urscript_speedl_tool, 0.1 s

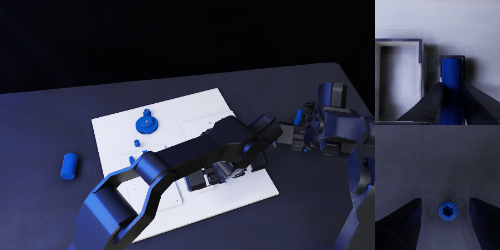R 302 705 537, 9 86 49, 98 0 -19, 35. L 68 703 452, -13 92 38, 94 -1 33, 11. Camera 734, -1 76 65, 100 1 0

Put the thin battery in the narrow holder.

speedl(in_tool([-0.009, 0.003, -0.002, 0.00, 0.00, 0.00]), a=5) # right
rq_move(253) # right
speedl(in_tool([0.008, 0.011, -0.006, -0.04, 0.07, -0.01]), a=5) # left
rq_move(186) # left
